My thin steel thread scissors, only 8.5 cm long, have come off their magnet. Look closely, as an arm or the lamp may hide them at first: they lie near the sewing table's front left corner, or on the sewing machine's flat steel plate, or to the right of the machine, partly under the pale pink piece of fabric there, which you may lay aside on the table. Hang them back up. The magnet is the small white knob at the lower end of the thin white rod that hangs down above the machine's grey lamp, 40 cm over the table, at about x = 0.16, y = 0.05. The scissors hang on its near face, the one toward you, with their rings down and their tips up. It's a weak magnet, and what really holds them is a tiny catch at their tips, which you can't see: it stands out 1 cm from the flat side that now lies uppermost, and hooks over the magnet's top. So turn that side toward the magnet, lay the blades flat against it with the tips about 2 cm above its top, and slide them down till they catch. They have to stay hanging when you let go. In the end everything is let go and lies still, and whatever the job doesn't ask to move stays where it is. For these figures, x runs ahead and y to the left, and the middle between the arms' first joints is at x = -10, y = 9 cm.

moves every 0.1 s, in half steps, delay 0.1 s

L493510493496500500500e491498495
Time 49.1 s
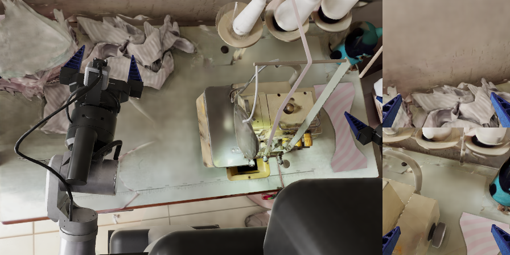C574 R650696308465559573590499544104e673610205 L493693327511524597599502488103e482689195

L471534473486500502500e470488481
L444562446474500503500e443474462
L422580418462500506500e420456449
L412586393453502509500e405436442
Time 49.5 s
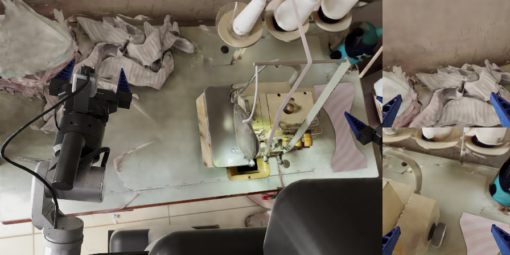C574 R650696308465559573590499544104e673610205 L486702319511537592599501487103e475685191

L411580373447504510500e399416441
L416568360445504510500e399398447
L425554355443504510500e407386460
L440538356443506510500e417384477
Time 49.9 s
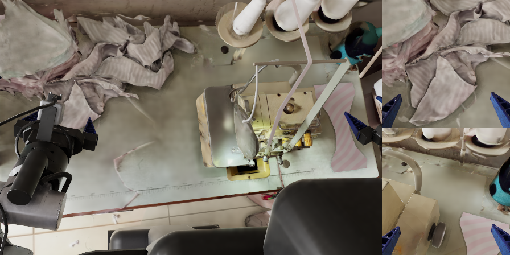C574 R650696308465559573590499544104e673610205 L469719292511571570599501484103e455667180

L455520368447508510500e433390491
L467510387455506509500e448406502
L476502414467506508500e464428506
L488500447478504504500e481458506
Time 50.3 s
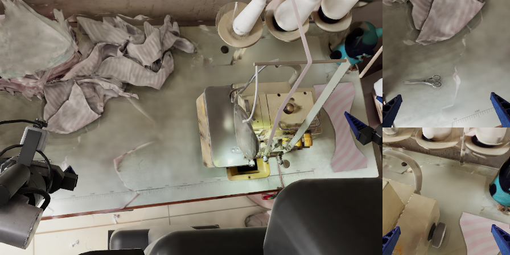C574 R650696308465559573590499544104e673610205 L460723264508593537598500479103e441646178

L496500480492502503500e492484503
hold
hold
hold
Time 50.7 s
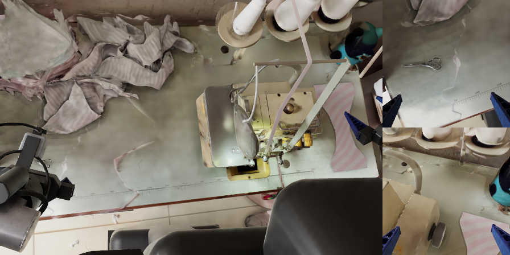C574 R650696308465559573590499544104e673610205 L459723262507594533598500478103e439642179

hold
L500500500500498498500e500500502
L502502500498494498500e498502504
L500506502498490498500e497506508
L504512502498488496500e497510510
L504516502495482494500e497512512
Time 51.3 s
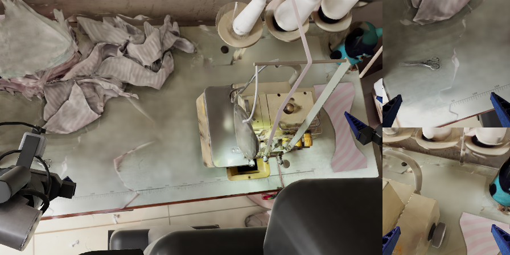C574 R650696308465559573590499544104e673610205 L460724262507594533599498483103e439643180

L506516501493478493500e496516519
L506518503493476495500e494516521
L508522503491474495500e495518525
L510524503491472493500e495520527
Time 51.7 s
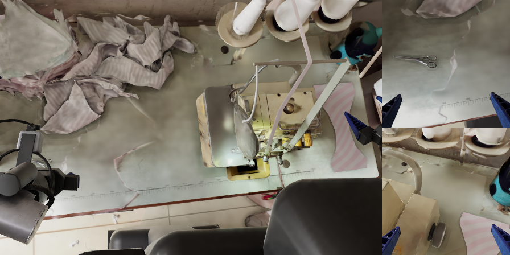C574 R650696308465559573590499544104e673610205 L461728262506595529600494501103e438646183

L507524505491470495500e495518527
L506524503491466495500e495518529
L507524505492464497500e495518531
L504524504492464499500e496518533
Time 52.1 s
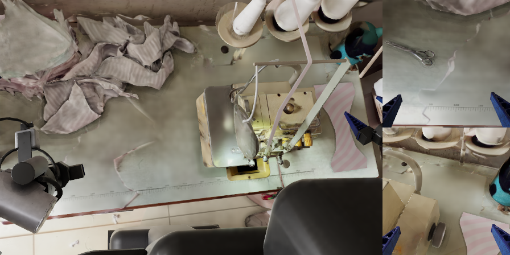C574 R650696308465559573590499544104e673610205 L463733263502597524595491530103e437650190

L505524506492466499500e496516535
L502524504492464501500e496516537
L499522506492462503500e496516537
L499520506494464503500e498514536
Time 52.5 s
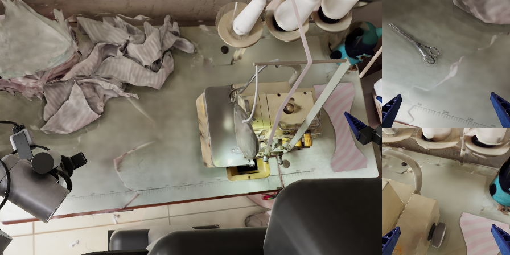C574 R650696308465559573590499544104e673610205 L463737264497598519585493553103e436653196

L495518509496464504500e498510534
L493516507497464506500e498510536
L491514507497466508500e498510536
L489512507499468508500e500508534
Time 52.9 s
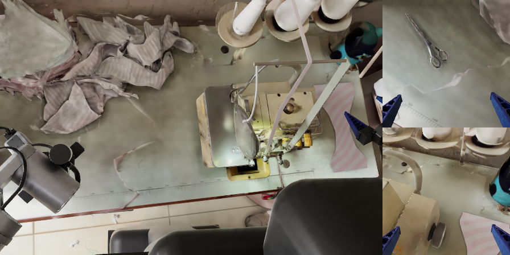C574 R650696308465559573590499544104e673610205 L462741265488598514567497575103e435655203

L487510510501470508500e500506532
L487510510501472508500e499504530
L487508510501474508500e499504530
L485504510503476510500e501502526
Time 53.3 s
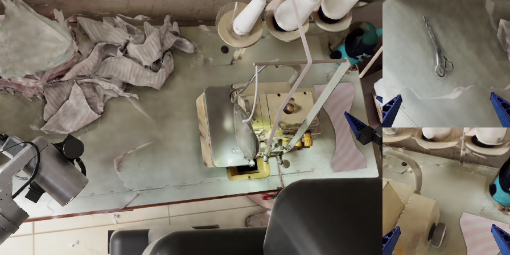C574 R650696308465559573590499544104e673610205 L460743267480597511548500588103e435656209

L487502508503480510500e500502522
L489502505503484506500e500502518
L491502507503486506500e500500514
L492502505502490504500e501500512
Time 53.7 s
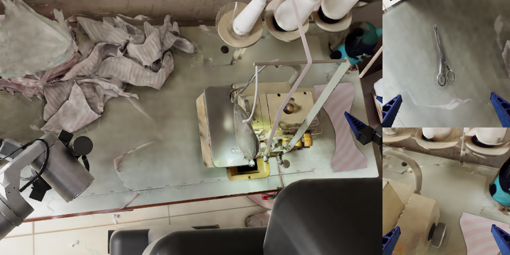C574 R650696308465559573590499544104e673610205 L457743268472596510534500594103e435657213

L496502502e501500506
L496500500e500500504
hold
hold
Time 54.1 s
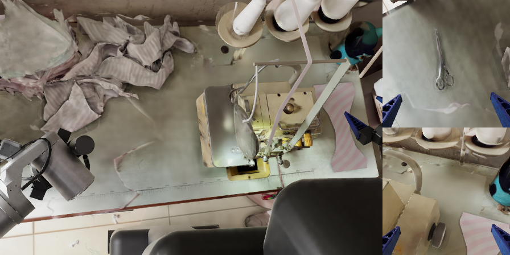C574 R650696308465559573590499544104e673610205 L456744269471595510532499595103e435656215

hold
hold
L498506500500498500482
L496512502500498502482
L498514500498498500490
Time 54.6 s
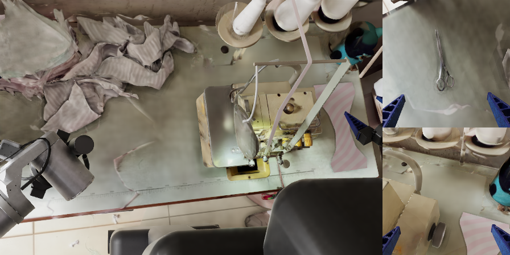C574 R650696308465559573590499544104e673610205 L456744269471595510531500595092e435657215

L498512500498498500480
L496512502500500500481
L498512502500500500489
L498514500500500500480
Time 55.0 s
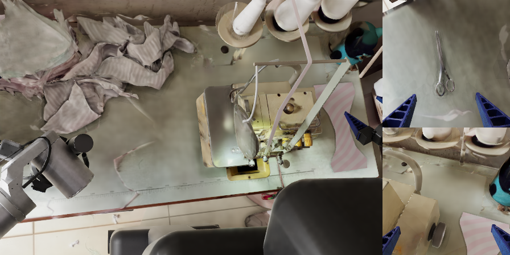C574 R650696308465559573590499544104e673610205 L455747269470595509530500595069e436658215

L498514500500500500481
L498512500500500500490
L500514500500500500495
L500516500
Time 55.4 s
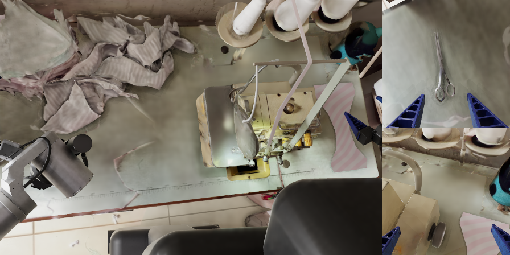C574 R650696308465559573590499544104e673610205 L455749269470595510530500595050e437659215

L500514498
L500512500
L502514500
L502510500
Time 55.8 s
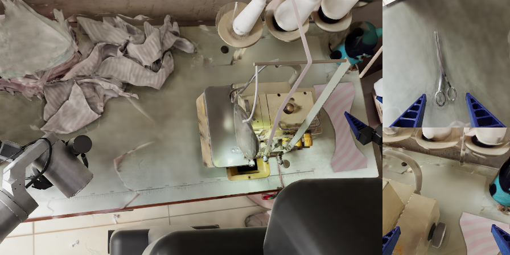C574 R650696308465559573590499544104e673610205 L454752269470595509530500595048e437660214

L502508500
L500510502
L500500500
L500500500
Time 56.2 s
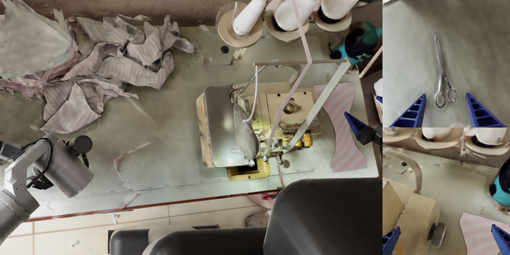C574 R650696308465559573590499544104e673610205 L455752269470595509530500595048e438661215

hold
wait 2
R500500500500500500494 L500500500500500500494
R500500500500500500494 L500500500500500500494
R500500500500500500488 L500500500500500500488
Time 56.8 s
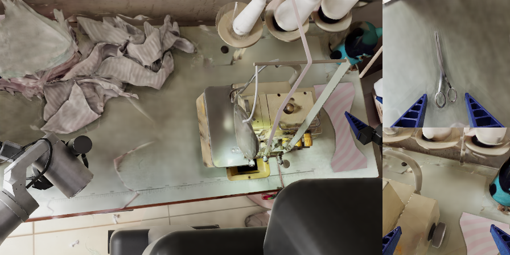C574 R650696308465559573590499544100e673610205 L455753269470595509530500595044e438661214

R500500500500500500488 L500500500500500500488
R500500500500500500488 L500500500500500500488
R500500500500500500488 L500500500500500500488
R500500500500500500488 L500500500500500500488
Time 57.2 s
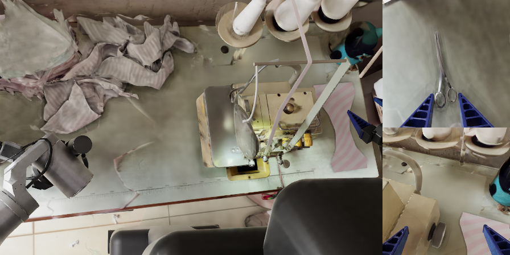C574 R650696308465559573590499544080e673610205 L454753269470595509530500595027e438661214

R500500500500500500488 L500500500500500500488
R500500500500500500488 L500500500500500500494
R500500500500500500488 L500500500500500500494
R500500500500500500488 L500500500500500500494
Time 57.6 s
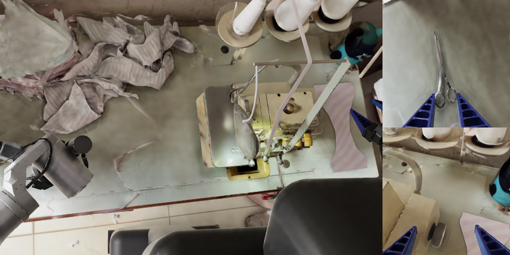C574 R650696308465559573590499544065e673610205 L454753269470595509530500595026e438661214

R500500500500500500488 L500500500500500500504
R500500500500500500488
R500500500500500500488
R500500500500500500488
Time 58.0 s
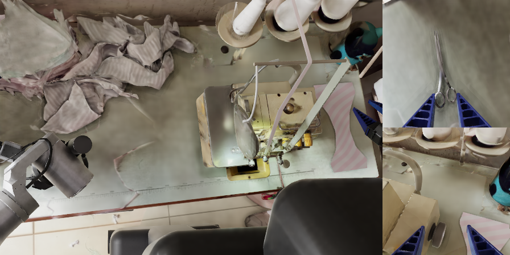C574 R650696308465559573590499544045e673610205 L454753269470595509530500595026e438661214

R500500500500500500488
R500500500500500500491
hold
hold
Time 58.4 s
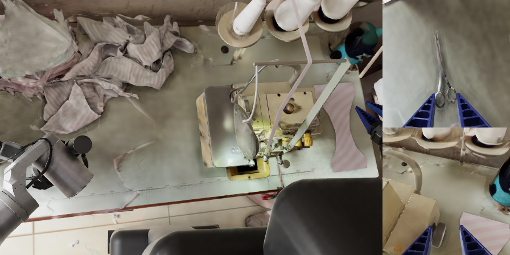C574 R650696308465559573590499544032e673610204 L454753269470595509530500595026e437660214

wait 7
R501502492 L502488500
R502502484502498502500 L504476500
R502504480 L506470503
R504504483500498502500 L506474501
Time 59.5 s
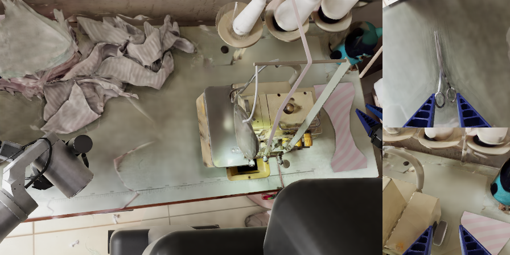C574 R650696305464558573590499544032e673611202 L455750269470595509530500595026e437660215

R502504480500496502500 L506484503
R503504475502496502500 L506490503502498498500
R501504472502496502500 L506492503502496496500
R501506472502496502500 L504492504504498496500
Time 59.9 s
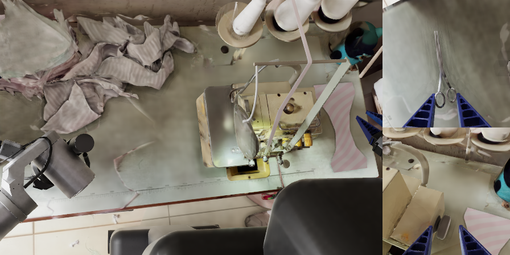C574 R650697300461557572588500547032e672613197 L456747269472595509529499596026e436658215

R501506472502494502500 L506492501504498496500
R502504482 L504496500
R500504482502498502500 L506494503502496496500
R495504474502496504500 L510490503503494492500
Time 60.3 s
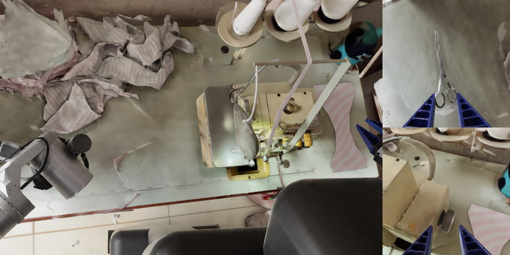C574 R650698296458556572587500550032e670616193 L457746269474596510527497596026e436657214

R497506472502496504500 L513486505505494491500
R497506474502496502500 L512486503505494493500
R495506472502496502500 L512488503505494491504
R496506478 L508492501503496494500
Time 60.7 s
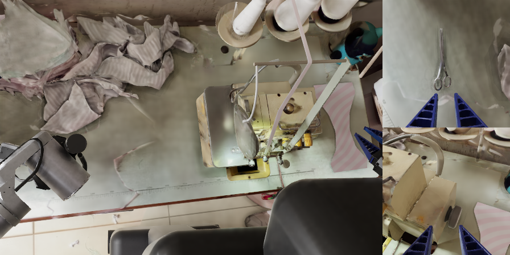C574 R649699290455553571585501553032e669618188 L460743270479597512522493597020e435656212

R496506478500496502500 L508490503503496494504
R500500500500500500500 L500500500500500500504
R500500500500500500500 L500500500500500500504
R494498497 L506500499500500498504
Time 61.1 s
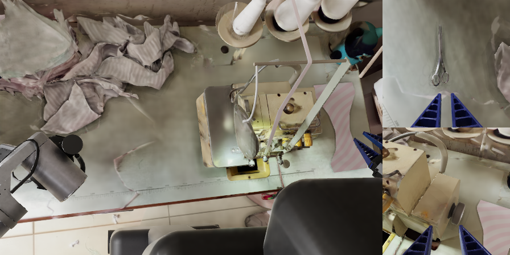C574 R648699288453553571584501554032e668619186 L461743270482598512520492598011e435655211

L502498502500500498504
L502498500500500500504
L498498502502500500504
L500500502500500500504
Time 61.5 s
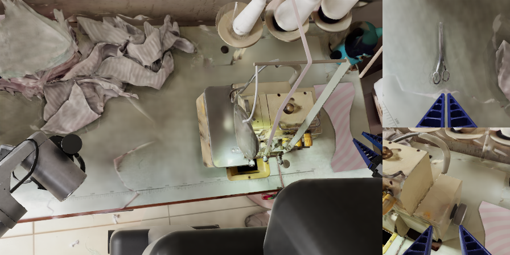C574 R648699288453552571584502555031e668619186 L461743270482598512520491598004e435655211

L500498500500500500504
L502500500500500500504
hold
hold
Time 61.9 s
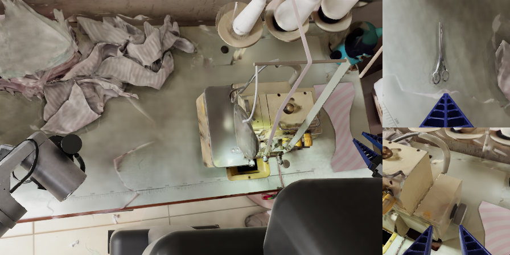C574 R648699288453552571584502555031e668619186 L461743270482598512520491598000e435655211

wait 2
L498506500498500500540
L496510500496502498540
L496510498496502498534
L494512501496500498515
L496514498496500498505
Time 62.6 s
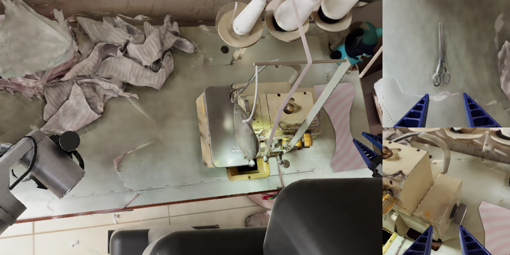C574 R648699288453552571584502555031e668619186 L461744270483598510521494598043e435656212

L496512500496500500500
L496512498496502498500
L494512499496502498500
L494512499496500498500
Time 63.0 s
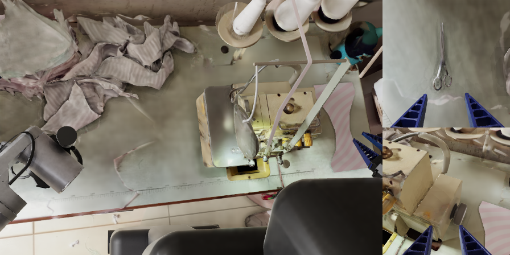C574 R648699288453552571584501555031e668619186 L460747270484598507522497598045e435657213

L496512500496500498500
L496514500496500498500
L496512500
L498512498
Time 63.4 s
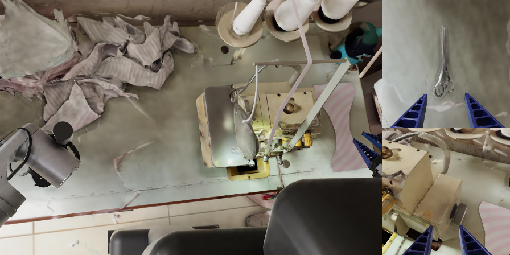C574 R648699288453552571584501555031e668619186 L459749270485599504522499598045e436658214

L500514498
L500512500
L498510500
L498512500
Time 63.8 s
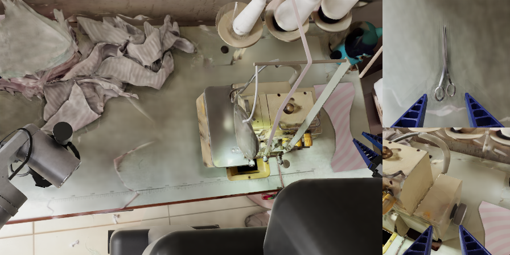C574 R648699288453552571584501555031e668619186 L459751270485599504522499598045e436659214

L498512500
L500512500
L498512500
L500500500
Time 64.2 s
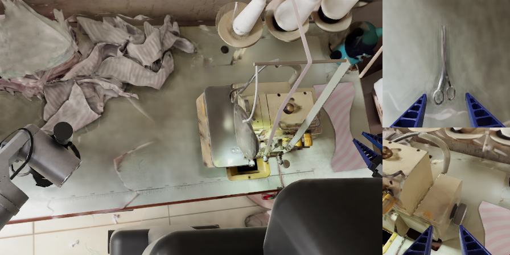C574 R648699288453552571584501555031e668619186 L459753270485599504522499598047e437660214

hold
L500500500
hold
L498500498500500500494
L494500497500500500494
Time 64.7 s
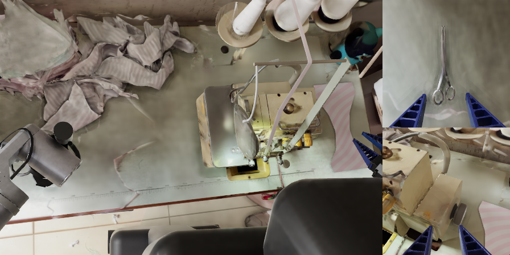C574 R648699288453552571584501555031e668619186 L459753270485599504522499598046e437659214

L496500496500500500488
L496500498500500500488
L498500500500500500488
L498500502500500500488
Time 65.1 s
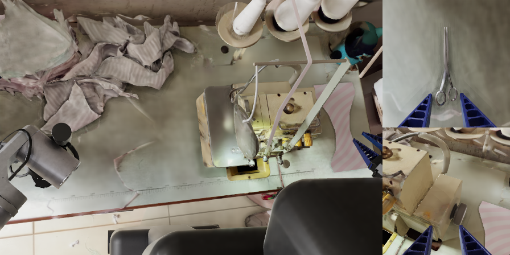C574 R648699288453552571584501555031e668619186 L459753269485599504522499598032e437659214

L498500500500500500488
L498500500500500500488
L498500500500500500494
L498500500500500500494
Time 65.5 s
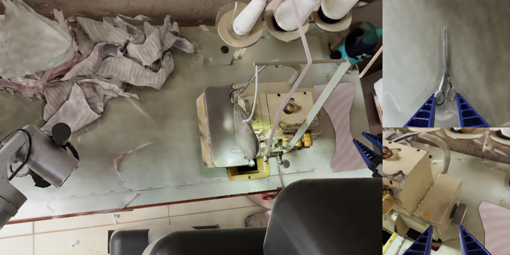C574 R648699288453552571584501555031e667619186 L459753269485599504522499598025e437659214

L498500500500500500494
L500500500500500500504
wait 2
R499500492502498502500 L500488500
R496502484502496502500 L500476500
R499504488 L500482502
